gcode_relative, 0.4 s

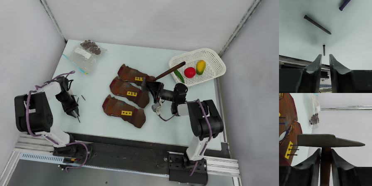R 374 -58 161, 16 99 -5, 2 4 100, 20. L 202 344 32, -10 -9 -99, 57 -82 2, 15. Camera -91 -43 955, 46 3 -89, 10 -99 2

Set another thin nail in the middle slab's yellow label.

T1 G91 G1 X0.0 Y0.0 Z0.0 A0.0 B0.0 C0.0 S0.0
T2 G91 G1 X-3.9 Y-1.1 Z-6.8 A-0.8 B2.0 C0.0 S15.3
